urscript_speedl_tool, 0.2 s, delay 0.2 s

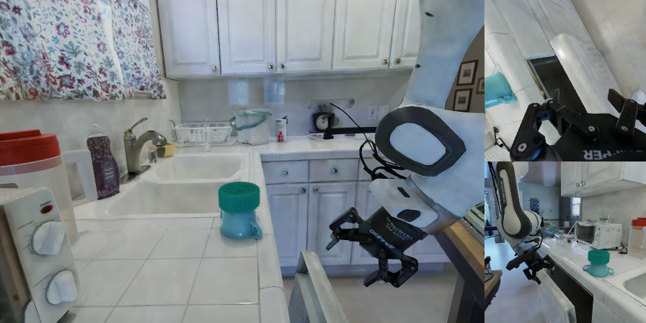R 201 334 420, -46 83 32, 67 56 -49, 88. Camera 305, -1 25 97, 100 4 0

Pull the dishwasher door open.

halt
